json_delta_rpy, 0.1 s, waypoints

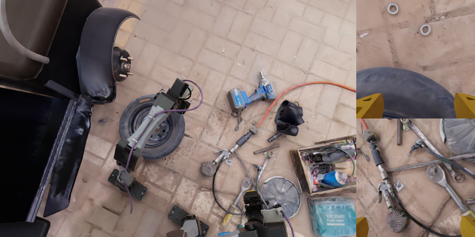R 237 -342 256, 56 1 -83, -58 -70 -41, 71. L 466 142 168, 34 -6 -94, -10 -99 2, 54. Camera 197 -24 1295, 17 12 -98, 50 -86 -1

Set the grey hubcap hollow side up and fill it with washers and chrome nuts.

{"right": {"position": {"x": 1.5, "y": -12.5, "z": -4.4}, "rotation": {"roll": 3.6, "pitch": -2.1, "yaw": -3.2}, "grip": 0.76}, "left": {"position": {"x": 25.8, "y": -11.4, "z": -14.2}, "rotation": {"roll": 0.3, "pitch": -2.4, "yaw": 1.6}, "grip": 0.49}}
